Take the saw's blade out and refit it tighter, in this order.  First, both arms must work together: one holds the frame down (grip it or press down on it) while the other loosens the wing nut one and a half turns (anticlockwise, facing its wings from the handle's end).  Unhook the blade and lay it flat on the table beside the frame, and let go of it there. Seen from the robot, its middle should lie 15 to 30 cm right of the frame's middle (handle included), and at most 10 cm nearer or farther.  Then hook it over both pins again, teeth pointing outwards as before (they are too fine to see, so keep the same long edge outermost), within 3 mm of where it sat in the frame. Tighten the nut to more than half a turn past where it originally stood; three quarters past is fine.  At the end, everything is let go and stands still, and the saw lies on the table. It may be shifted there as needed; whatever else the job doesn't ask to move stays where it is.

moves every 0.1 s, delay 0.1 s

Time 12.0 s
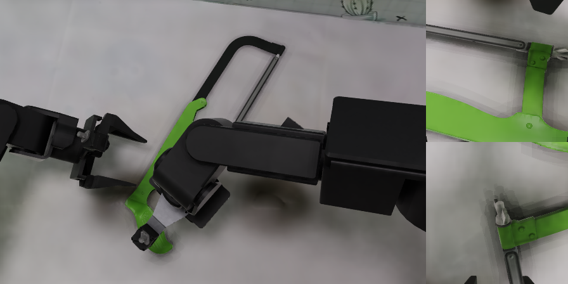C574 R491681277500600501424499565023e560605276 L469684292585550483478504403073e394637244

R491505500499494500500 L501502500499508502500e502475523
R490505500499494500500 L501501501500507502500e502474522
R489504498498494500500 L498500500500507502500
R489504499499494501500 L494503501500506503500
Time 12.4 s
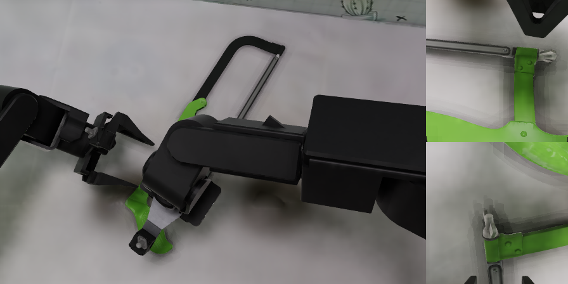C574 R488682277501600501417501556023e556606277 L471684291582550472466503406073e396629252

R490503499499496501500 L496503500499505502500
R494502498 L499501501500511503500
R495500498 L500501501500516503500e522468533
R496500499 L506498502500511502500e519476526
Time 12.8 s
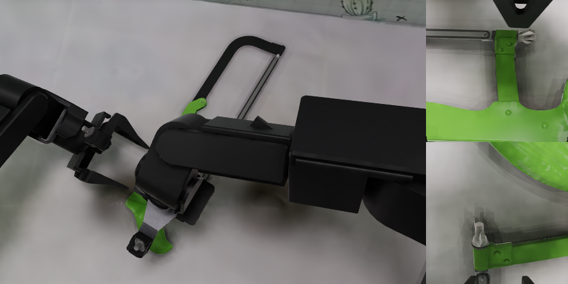C574 R487683277502600501414501551023e553607277 L468686291577551462455501411073e398623257

R496500499 L503500502500505503500
R496500499
R496500499 L499503499
R497500498 L501502499
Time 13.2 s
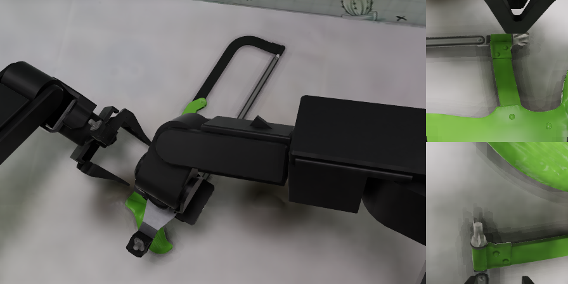C574 R486683277501600501414501551023e553607277 L469685292573553457449500414073e402617263

R498500499
hold
hold
hold
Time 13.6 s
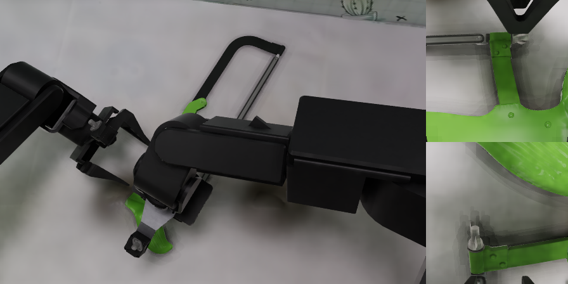C574 R486683277501600500414500551023e552607277 L469685292573553457449500414073e402617263

hold
hold
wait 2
R503502499 L503504499
R505504499 L505507498500499500500
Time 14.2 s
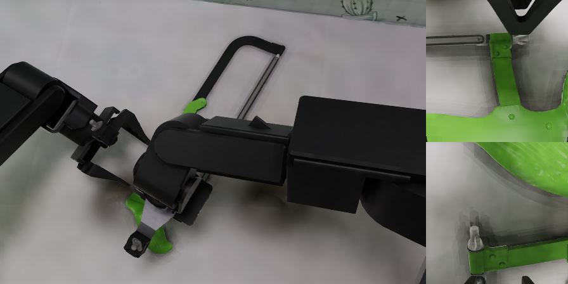C574 R486683277501600500414500551023e552607277 L469685292573553457449500414073e402618263

R507505499 L506509497
R508504500500499500500 L505509495
R509503500 L505507497499498499500
R511503501 L505505499
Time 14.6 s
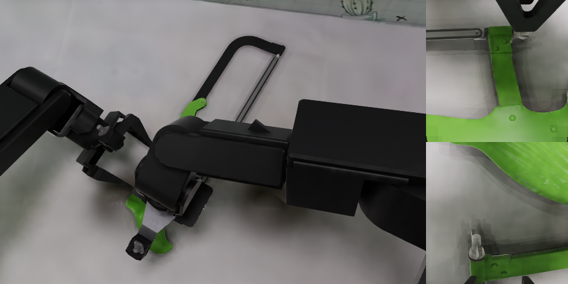C574 R486685276500600500414500550023e553609276 L471689291572555457449500414073e404619263

R512504501 L505505498
R511503501e508495501 L504504498
R508501500e506494501 L503502499
R509500500
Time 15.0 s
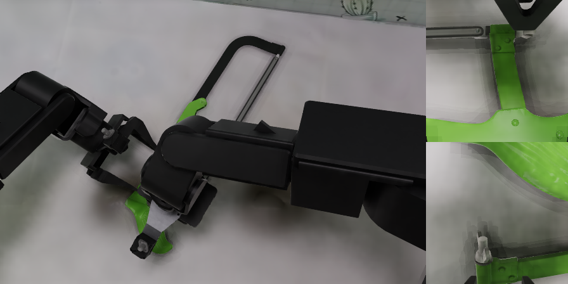C574 R487686276500600498414501551023e554609276 L472691290572554457449500414073e404621263

R508497502
R508498502
R508498502
R506499502
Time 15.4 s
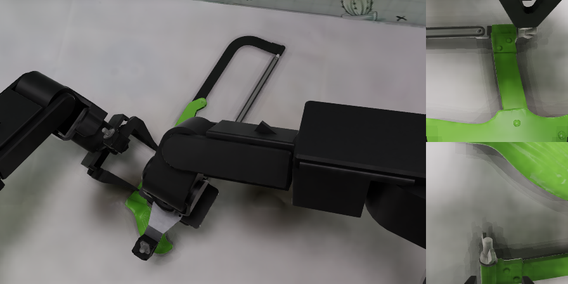C574 R488686276500600499414501551023e554609276 L472691290573554457450500414073e405621263

R503499500
hold
hold
hold
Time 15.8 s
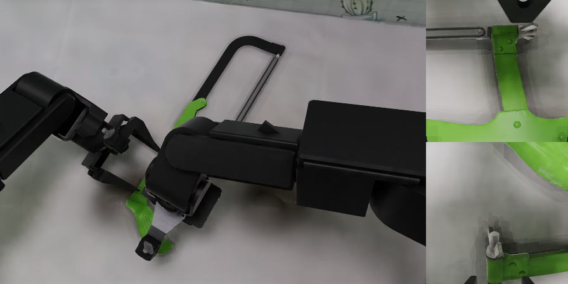C574 R489686276500600499414501550023e555608276 L472691290573554457450500414073e405621263

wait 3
L501503500
L501505500500499500500
L500508499
L498508499
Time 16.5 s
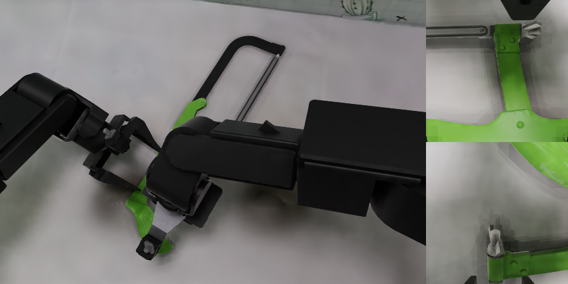C574 R489686276501600499414501550023e555608276 L473692290574553458451500413073e405622263

L497509500
L496510499
L495512498
L495511497500501503500
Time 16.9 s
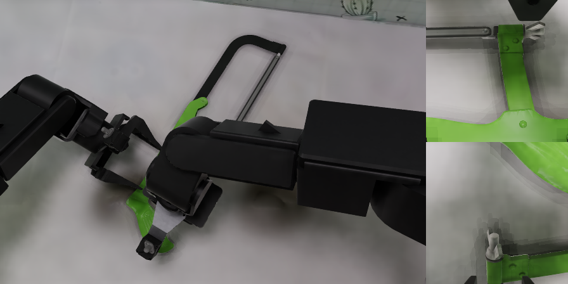C574 R489686276501600499414501550023e555608276 L473692291576550459452501412074e405623263

L495511496500501504500
L495509496500501503500
L495509496500501503500
L495509496500501503500
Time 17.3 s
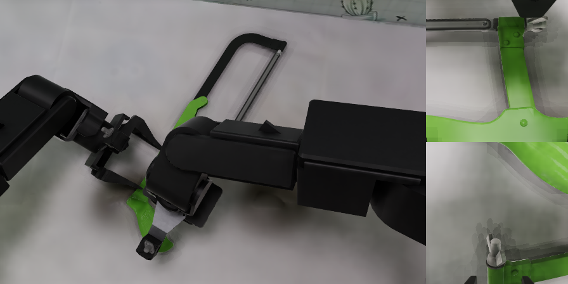C574 R489686276501600499414501550023e555608276 L473692291576550459452501412074e406623263

L495509496500501503500
L495509496500501503500
L495509496500501503500
L495509496500501503500
L495509496500501503500
L495509496500501503500
L495509496500501503500
L495509496500501503500
R504501494500495500477 L495509496500501503500
R507502490500491500477 L495509496500501503500
R507502487499491500490 L495509496500501503500
R504501488499493501500 L495509496500501503500
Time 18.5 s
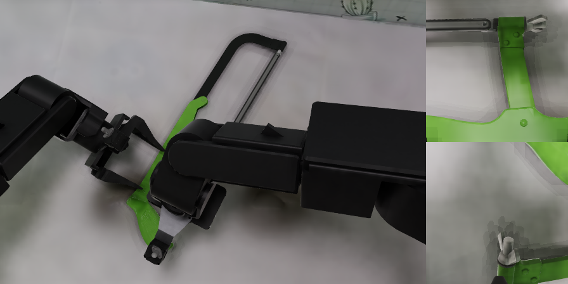C574 R491686275501600501410501544000e556608276 L473692291576550459452502412074e406623263

R502502490499496501500 L495509496500501503500
R500506492e499497501 L495509496500501503500
R498508495e496497501 L495509496500501503500
R501507499 L495509496500501503500
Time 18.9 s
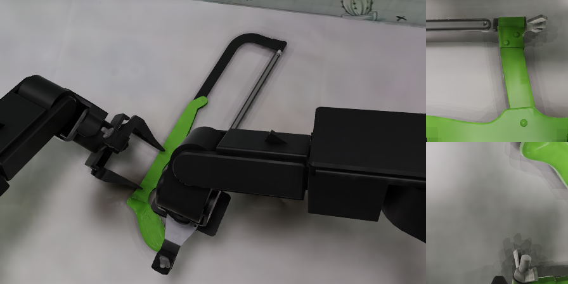C574 R493687272501600500408501540000e558608276 L473692291576550459452502412074e406623263

R496504500 L495509496500501503500
R496506499 L495509496500501503500
R497506498 L495509496500501503500
R497504498e496499501 L495509496500501503500
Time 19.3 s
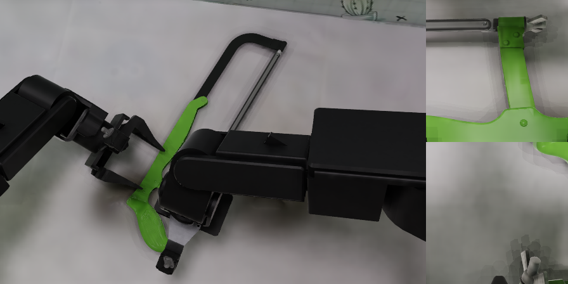C574 R493688273501600501408500539000e557608276 L473692291576550459452502412074e406623263

R496504497e495499501 L495509496500501503500
R498503499 L495509496500501503500
R496500501 L495509496500501503500
R496500501 L495509496500501504500
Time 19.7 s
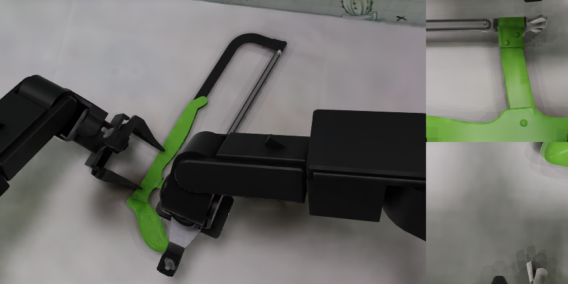C574 R493690272501600500408501540000e557608276 L473692291576550459452502412074e406623263

R495500500 L495509496500501503500
R496500500 L495509496500501503500
R497500500 L495509496500501503500
L495509496500501503500
L495509496500501503500
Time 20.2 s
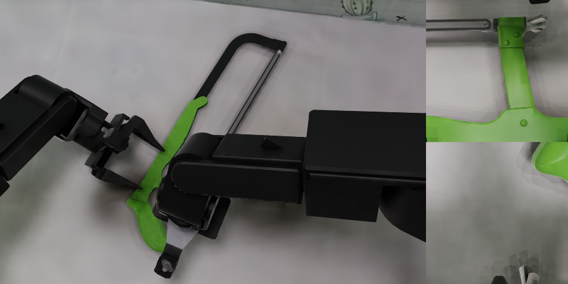C574 R492690271501600500408501539000e556608276 L473692291576550459452502412074e406623263

L495509496500501503500
L495509496500501503500
L495509496500501503500
L495509496500501503500
R500500500500500500540 L495509496500501504500
R500500500500500500540 L495509496500501503500
R500500500500500500539 L495509496500501503500
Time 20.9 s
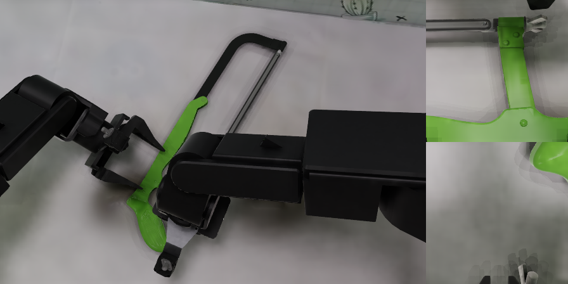C574 R492690272501600500408501539019e556608276 L473692291576550459452502412074e406623263

R500500500500500500518 L495509496500501503500
R500500500500500500506 L495509496500501503500
L495509496500501503500
L495509496500501503500
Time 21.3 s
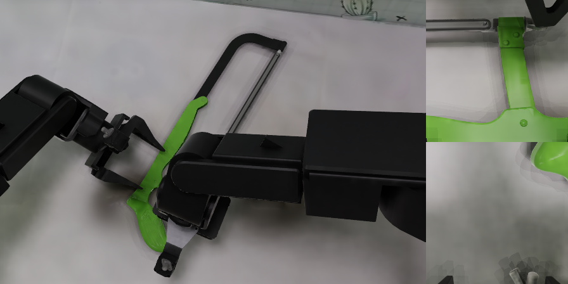C574 R492690272501600500408501539047e556608276 L473692291576550459452502412074e406623263

L495509496500501503500
L495509496500501504500
L495509496500501503500
R500503500 L495509496500501503500
R500506500 L495509496500501503500
R500506500 L495509496500501503500
R501504499 L495509496500501503500
R500504497 L495509496500501504500
R500504497 L495509496500501503500
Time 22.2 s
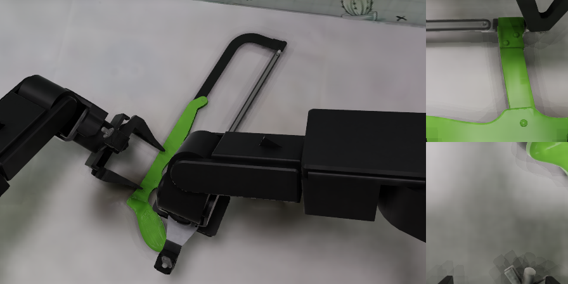C574 R492690273501600501408500539047e556608276 L473692291576550459452502412074e406623263

R501504497 L495509496500501503500
R500503497 L495509496500501503500
R500502497 L495509496500501503500
R500501498 L495509496500501503500
R500501498 L495509496500501503500
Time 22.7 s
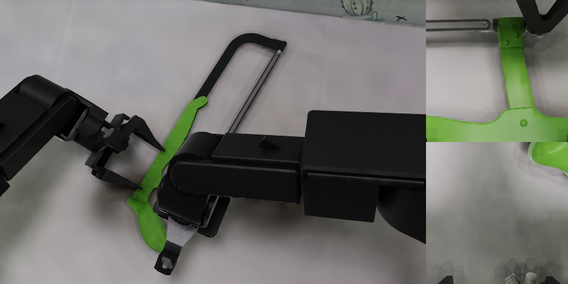C574 R492691273501600501408501539047e556609276 L473692291576550459452502412074e406623263

L495509496500501504500
L495509496500501504500
L495509496500501503500
L495509496500501503500
L495509496500501503500
R500502500 L495509496500501503500
R500503500 L495509496500501503500
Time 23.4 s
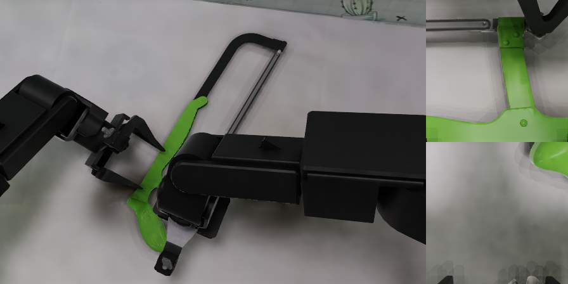C574 R492691272501600500408501539047e556609276 L473692291576550459452502413074e406623263

R500505500 L495509496500501503500
R500505500 L495509496500501503500
R500507501 L495509496500501503500
R500508501 L495509496500501503500
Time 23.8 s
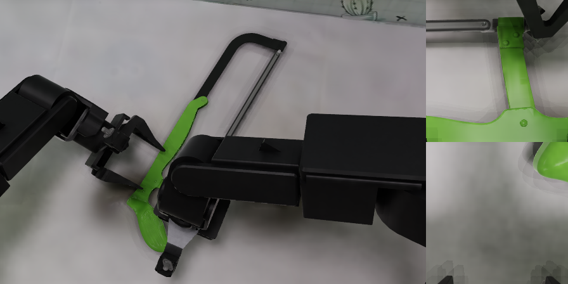C574 R492693272501600500408501539047e556610276 L473692291576550459452502413074e406623263

R500505501 L494509496500501504500
R500501502e498495502 L494509496500501504500
R498499504e495493503 L495509496500501503500
R497499505 L495509496500501503500
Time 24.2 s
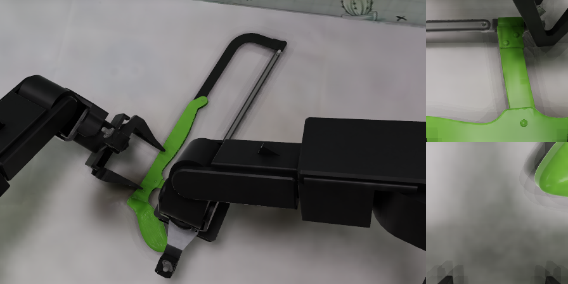C574 R492695271500600499408501539047e555611275 L473692291576550459452502413074e406623263

R497489507 L495509496500501503500
R499481507 L494509496500501503500
R502475507 L494509496500501504500
R504474505 L494509496500501504500
